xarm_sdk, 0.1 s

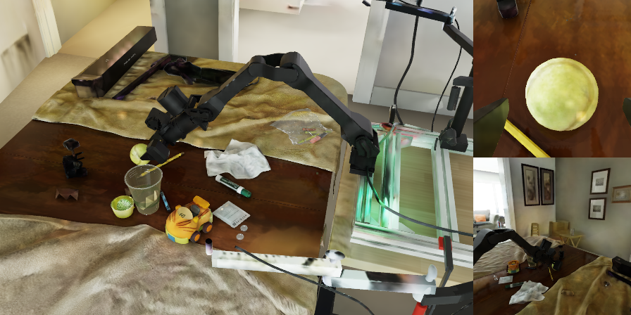R 607 81 57, 75 11 -65, 13 -99 -1, 86. Camera 53 1079 900, 22 -76 -62, -96 -28 0
arm.set_servo_cartesian([606.7, 81.3, 56.9, -179.2, -49.5, 7.1])
arm.set_gripper_position(850)

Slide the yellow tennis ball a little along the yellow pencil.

arm.set_servo_cartesian([618.9, 82.9, 47.7, -179.1, -49.5, 6.6])
